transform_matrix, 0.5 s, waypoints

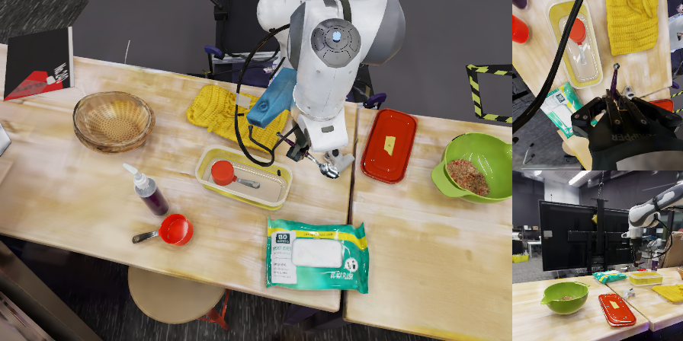R 442 -39 148, -8 -1 -100, -82 57 6, 14. Camera 835 -153 821, -46 1 -89, 3 100 0
matrix: -0.563 -0.822 -0.082 0.442 -0.824 0.566 -0.015 -0.039 0.059 0.060 -0.996 0.148; gripper: 0.014

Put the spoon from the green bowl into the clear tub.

matrix: -0.414 -0.910 -0.018 0.449 -0.910 0.414 -0.003 -0.144 0.010 0.015 -1.000 0.132; gripper: 0.000
